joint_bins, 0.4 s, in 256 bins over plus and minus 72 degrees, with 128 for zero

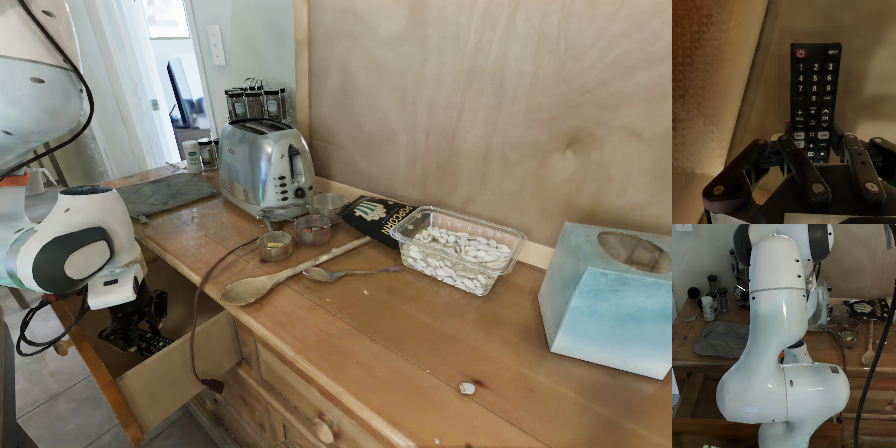R joints 18 35 -18 -161 -34 197 98, 294 31 -203, -2 0 -100, 88 47 -1, 42. Camera 282 -590 339, 57 66 -48, 75 -66 -1

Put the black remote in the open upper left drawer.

127 131 127 130 128 130 128 4
